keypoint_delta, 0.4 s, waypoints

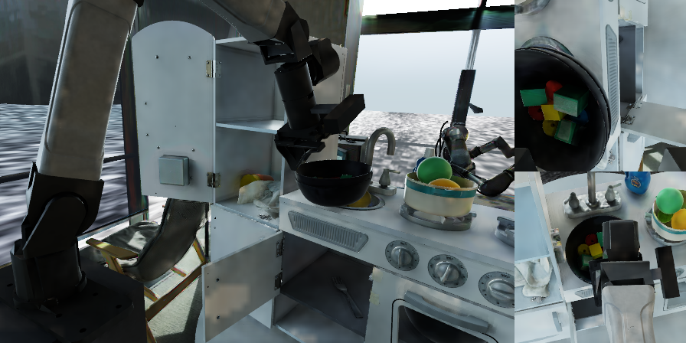R 90 125 614, 35 90 27, -61 44 -66, 36. Camera 683, 1 24 97, 100 -4 0

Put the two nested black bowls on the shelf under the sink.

R524547513490512486492501491
